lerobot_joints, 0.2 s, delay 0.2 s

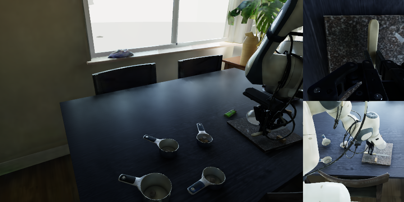R joints 8 44 -22 -120 46 156 48, 519 -170 38, 2 2 -100, 99 -16 2, 13. Camera 186 513 483, 79 -42 -45, -47 -88 0
{"j1.pos": 8.4, "j2.pos": 43.6, "j3.pos": -22.4, "j4.pos": -120.3, "j5.pos": 45.5, "j6.pos": 156.1, "j7.pos": 48.0, "grip.pos": 15}

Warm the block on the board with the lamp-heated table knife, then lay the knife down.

{"j1.pos": 8.1, "j2.pos": 44.6, "j3.pos": -22.8, "j4.pos": -118.6, "j5.pos": 44.4, "j6.pos": 154.2, "j7.pos": 48.1, "grip.pos": 0}
